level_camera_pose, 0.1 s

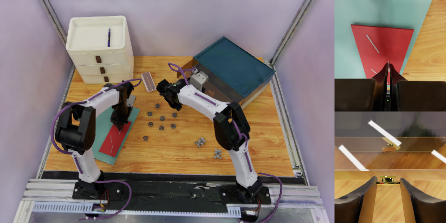R 135 820 574, 67 39 63, 67 2 -74, 39. L -228 921 454, -7 100 2, 96 8 -26, 1. Camera 957, -1 86 51, 100 1 0
R534705394567539563567502426039 L443730364493600502596508474001

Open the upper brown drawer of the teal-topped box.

R532706392570536562566501425033 L443730364493600502596508474000
